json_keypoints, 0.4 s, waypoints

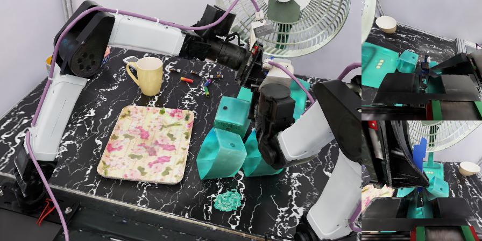R 355 -136 164, 98 19 -2, 18 -98 -6, 15. L 369 -147 190, 10 -94 -31, -96 -17 22, 11. Camera -475 -183 714, 76 23 -61, 30 -95 0
{"right": {"points": [236.8, -157.7, 166.6, 351.5, -118.3, 165.2, 357.9, -152.7, 163.2]}, "left": {"points": [356.9, -33.3, 228.1, 354.0, -149.3, 193.8, 383.8, -143.9, 187.0]}}

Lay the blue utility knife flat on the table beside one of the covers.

{"right": {"points": [236.8, -157.5, 168.6, 352.9, -125.7, 167.8, 356.5, -145.3, 166.7]}, "left": {"points": [356.9, -33.3, 228.0, 346.7, -150.6, 195.5, 391.1, -142.6, 185.3]}}
